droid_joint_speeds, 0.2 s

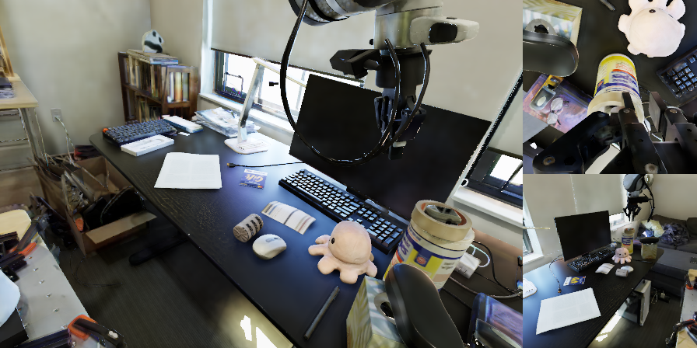R joints -19 15 -13 -104 -3 132 22, 578 -362 343, 14 -20 -97, 76 65 -3, 22. Camera 68 -457 491, 71 53 -45, 65 -75 13

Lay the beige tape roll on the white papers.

[-0.11, 0.70, -0.03, 0.94, 0.12, -0.24, 0.30, 0.74]
